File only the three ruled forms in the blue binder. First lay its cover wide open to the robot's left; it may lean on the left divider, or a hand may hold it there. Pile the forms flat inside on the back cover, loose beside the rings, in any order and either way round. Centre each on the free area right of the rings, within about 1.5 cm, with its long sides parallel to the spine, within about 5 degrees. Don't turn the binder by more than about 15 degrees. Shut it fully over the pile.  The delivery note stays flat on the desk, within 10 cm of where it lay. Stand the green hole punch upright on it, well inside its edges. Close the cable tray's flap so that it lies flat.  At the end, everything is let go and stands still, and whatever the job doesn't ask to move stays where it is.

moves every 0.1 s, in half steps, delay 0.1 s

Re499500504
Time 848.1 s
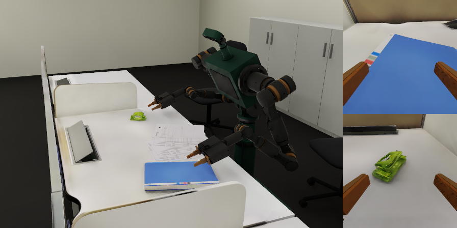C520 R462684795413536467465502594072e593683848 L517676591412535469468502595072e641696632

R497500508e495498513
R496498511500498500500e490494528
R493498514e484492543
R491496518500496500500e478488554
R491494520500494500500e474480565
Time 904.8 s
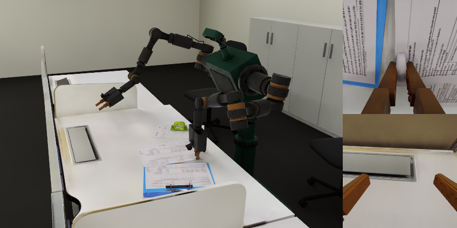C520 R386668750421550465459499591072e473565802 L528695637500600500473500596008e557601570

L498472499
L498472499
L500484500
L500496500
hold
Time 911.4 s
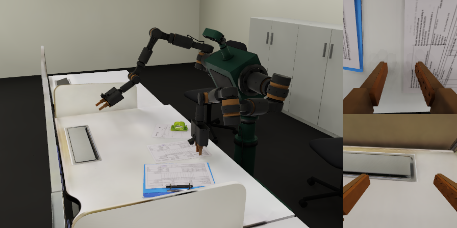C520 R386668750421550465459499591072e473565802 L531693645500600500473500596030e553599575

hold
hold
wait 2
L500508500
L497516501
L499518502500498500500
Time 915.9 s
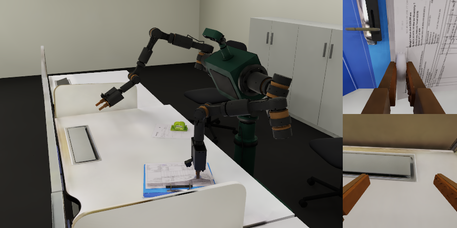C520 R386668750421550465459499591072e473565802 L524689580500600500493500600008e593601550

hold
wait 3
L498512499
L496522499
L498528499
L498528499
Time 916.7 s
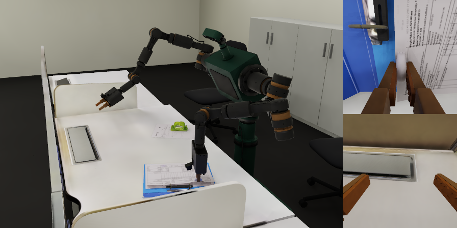C520 R386668750421550465459499591072e473565802 L525692578500600500492500600008e594603550

L501526498
L501516498
L500506500499500497522
L500500500498500499522
L499500502500500500515
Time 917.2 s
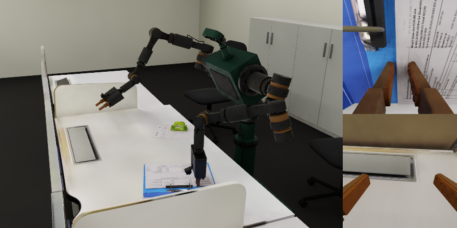C520 R386668750421550465459499591072e473565802 L524697578500600500493500600020e593604550

hold
hold
hold
hold
L500488500500500500510
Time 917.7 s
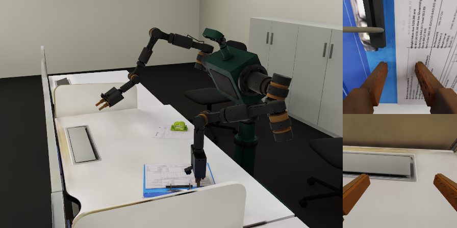C520 R386668750421550465459499591072e473565802 L524697578500600500493500600030e592604550

L500476500500500500510
L498470499
L498472499
L498482499
L500482500500500500509
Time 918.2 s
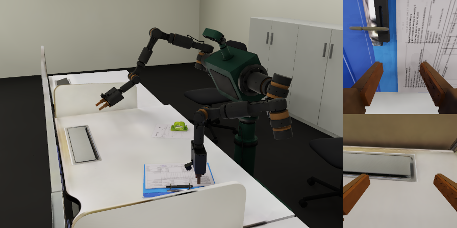C520 R386668750421550465459499591072e473565802 L524692578501600500492500600040e593602550

L500474500500500500509
L498470499
L498472499
L498482499
L497492501
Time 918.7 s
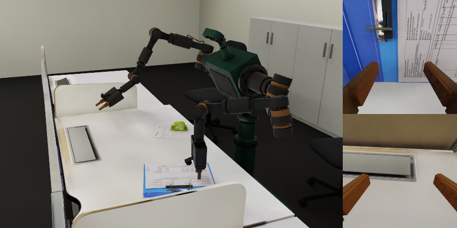C520 R386668750421550465459499591072e473565802 L524685578501600500492500600049e594600550

L499500502
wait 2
L503502499503498503500e512506496
L510506502507494509500e540518489
L522512504514490515500e572534483
L532514505519486524500e607546481
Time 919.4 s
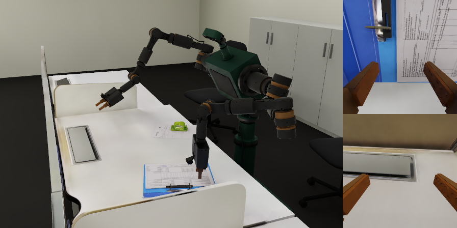C520 R386668750421550465459499591072e473565802 L525685578495600504490496599049e601602549

L541506504521482531500e636550489
L549494501519478535500e654550502
L553482494517474536500e667546520
L556470492512474536500e665536538
L558462491509474533500e658522552
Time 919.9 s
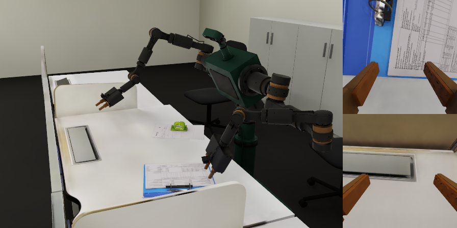C520 R386668750421550465459499591072e473565802 L536682579461591516477473594049e637614550

L556458492506476530500e640512561
L549458494501480526500e616506561
L536464496500486519500e584500551
L522480497498492510500e546498531
L511494498e517498512
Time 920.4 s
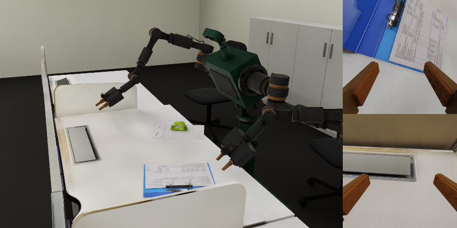C520 R386668750421550465459499591072e473565802 L547673578439579511469464588049e668617563

L504500501
hold
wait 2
L497500497502498501500e500500500
L493500491503496503500e502498501
L485500482505492508500e503498503
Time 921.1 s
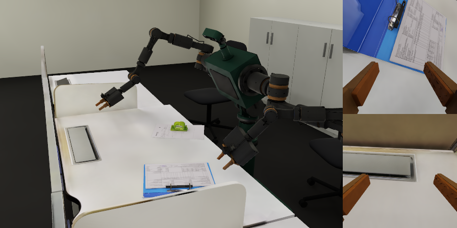C520 R386668750421550465459499591072e473565802 L548672578438578509468464588049e670616564

L480502474507488511500e507496505
L479504465508486513500e507494505
L480504457508484518500e510494508
L482504449508482520500e512494509
L486508444508482520500e510492508
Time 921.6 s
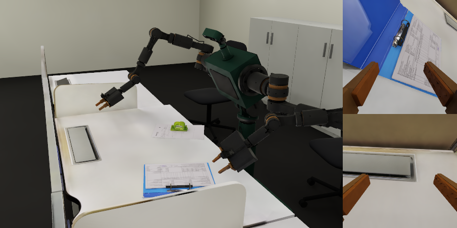C520 R386668750421550465459499591072e473565802 L542671570427568506464454581049e672615565

L492508440510482520500e511490506
L497508437509482522500e510490508
L507510439505484521500e512490509
L517510442506486519500e512488509
L523508447506488519500e512488509
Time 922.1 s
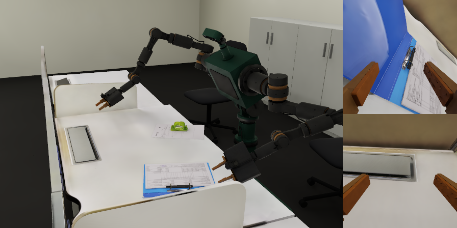C520 R386668750421550465459499591072e473565802 L540672552412548497464439570049e675612568

L530508453504490518500e512490509
L535510462504492518500e512490509
L537506469503494516500e510488508
L541508474503496514500e510488508
L538506482503498514500e508490507
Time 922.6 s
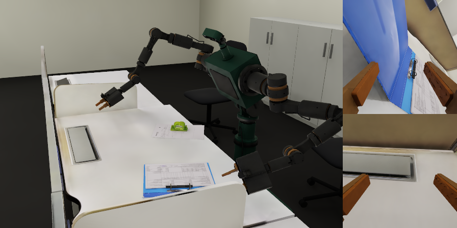C520 R386668750421550465459499591072e473565802 L547672542406532492470430565049e678610570

L534504487503498510500e506492506
L529504491502498507500e507492505
L523502495500500506500e503494503
L513502498e501496503
L504502499e502500501
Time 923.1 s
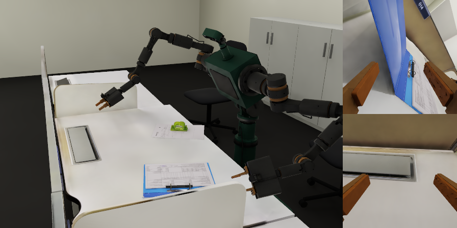C520 R386668750421550465459499591072e473565802 L555673539403523491477427564049e679607571

hold
hold
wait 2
L492508499
L484516498
L479518499
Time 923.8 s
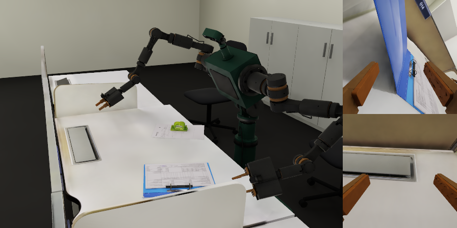C520 R386668750421550465459499591072e473565802 L556674538403523491476426563049e679608571

L479518499502500501500
L479518499
L479518499
L479518499
L481516500
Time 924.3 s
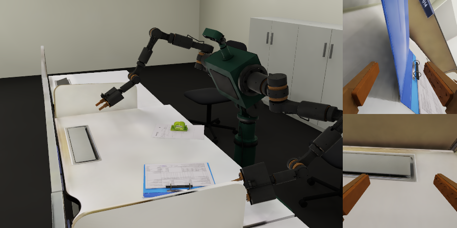C520 R386668750421550465459499591072e473565802 L550680538403523491476426563049e674612567

L480502503496502501495
L478490509491504501495
L476486513491504501489
L478486513491504501489
L481488510491502501493
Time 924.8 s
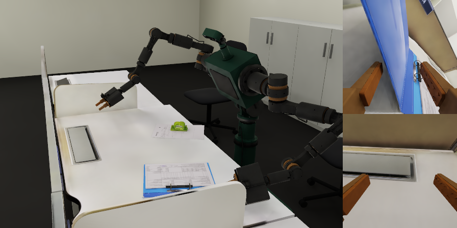C520 R386668750421550465459499591072e473565802 L544680540403523492478430567039e672615565

L492486510482510502489
L501480515473520505489
L503484516473518503489
L500484517474516501489
L500486513480512501489
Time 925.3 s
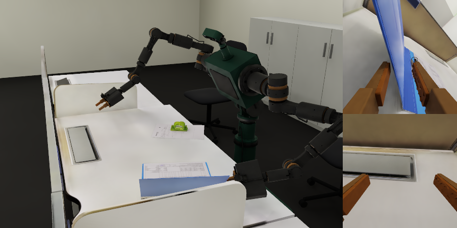C520 R386668750421550465459499591072e473565802 L543675543402519500489444582021e672614565

L502488513483504500490
L500484517479500499492
L497480520477500498494
L497484514485500499495
L499484515485500501500
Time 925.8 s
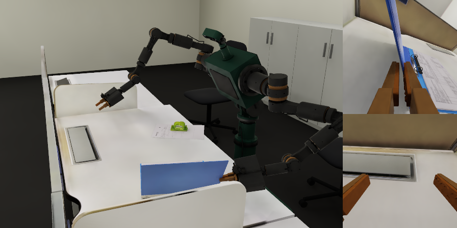C520 R386668750421550465459499591072e473565802 L542671548402520501493461592004e675614568

L499486521479500499500
L498484525479500499500
L498486516483500500500
L498488516485500501500
L499486521481500500500
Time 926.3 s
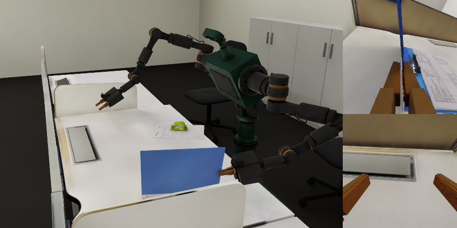C520 R386668750421550465459499591072e473565802 L542668553402521497492478597002e680619573

L498484525481500500500
L497486520483500500500
L499486521485500501500
L499488525483500500500
L498486525483500500500
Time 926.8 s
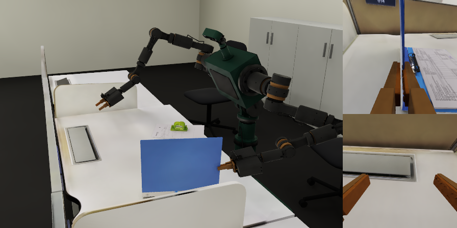C520 R386668750421550465459499591072e473565802 L542666559403522494493494600002e685629580

L496484522482498502500
L498488512489498502500e502556541
L499490515491500501500
L500494523484500498500
L499494525483500500500e494562551
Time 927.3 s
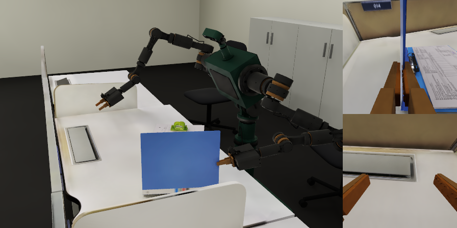C520 R386668750421550465459499591072e473565802 L542664565403522491493510599002e686647593

L499490525482500502500
L498494516489500500500
L498496516489498500500
L499496525483500500500
L499496527483500500500e496526535
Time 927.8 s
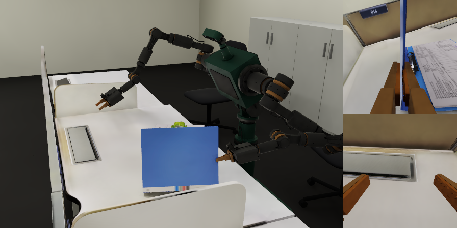C520 R386668750421550465459499591072e473565802 L542663572403521487493524597002e684659605

L499498527484500498500
L500498517489500500500
L500498517489500500500
L499502525485500499500
L499502527483500500500
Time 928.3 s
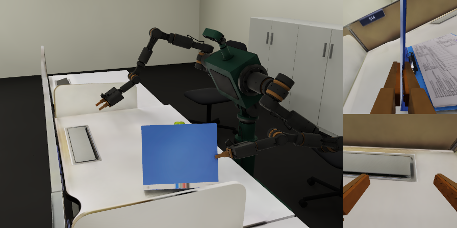C520 R386668750421550465459499591072e473565802 L541663578403520485493538592002e683665613

L499502525483500500500
L498500516490500498500
L500502517490500498500
L500504523483500500500
L499508527483500500500
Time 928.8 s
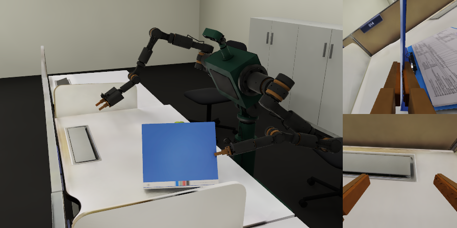C520 R386668750421550465459499591072e473565802 L541663583403519482494551586002e681671623

L499508527483500500500
L501510526481498500500e504504537
L502512524482498498500e505498534
L499516525482502498500
L499512521484500498500
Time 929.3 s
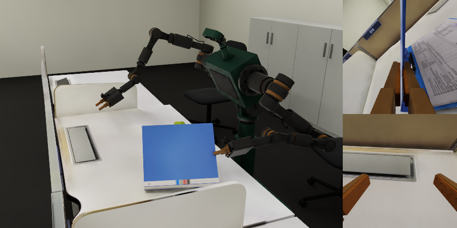C520 R386668750421550465459499591072e473565802 L541666590404516478494566575002e681673635

L501516520482500498500
L500518519479500499500
L500522517477500498500
L500512511485500499500
L501516509486500497500
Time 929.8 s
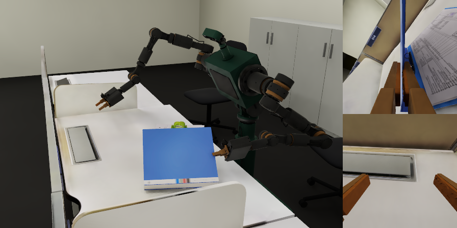C520 R386668750421550465459499591072e473565802 L541670595404513476495579561002e681673644

L498522510477500498500
L498526512475500498500
L500524511472500494512
L500526511470500489512
L500518506481500493506
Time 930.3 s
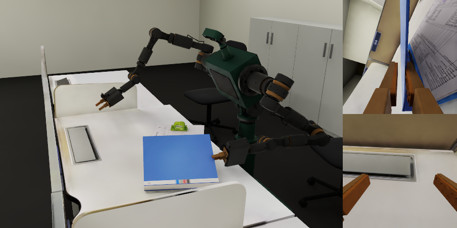C520 R386668750421550465459499591072e473565802 L541675598404510473499591540010e680672650

L499512504480502491519
L496516505470502483519
L495514509469504480531
L497512509471504481521e504502476
L498514510474504478528
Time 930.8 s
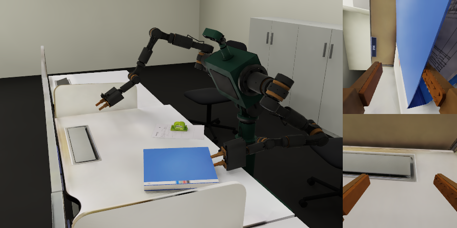C520 R386668750421550465459499591072e473565802 L540680600406517471513598516047e680673650

L500518511478506473517
L500520511484508469511
L504522508487506466500
L511500510492504487500
L519488511e528472504
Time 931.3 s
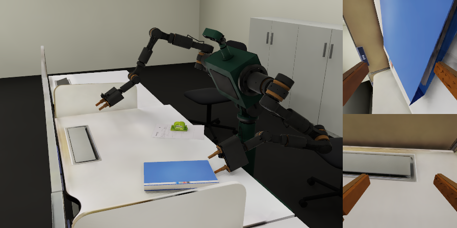C520 R386668750421550465459499591072e473565802 L541685602411536472539592498072e680674637

L525492507501500504500e534466512
L523492508
L522496504499500502500
L518494504499500504500
L518494504499500504500
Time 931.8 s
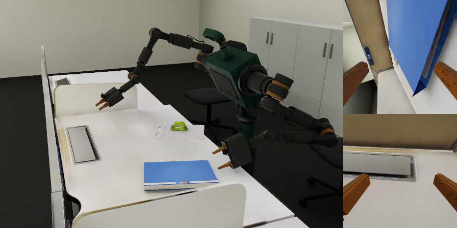C520 R386668750421550465459499591072e473565802 L546681604410532472535594496072e687667641

L514496503
L516492504500500506500
L521486506499500515500
L524488504499498515500
L525488502498498512500e507464562
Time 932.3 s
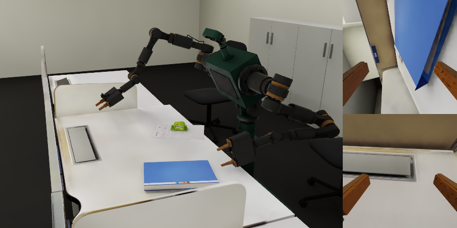C520 R386668750421550465459499591072e473565802 L551678605407524472526596495072e691660651

L525486502498498512500e502468560
L517494500500500506500
L507500498
hold
hold
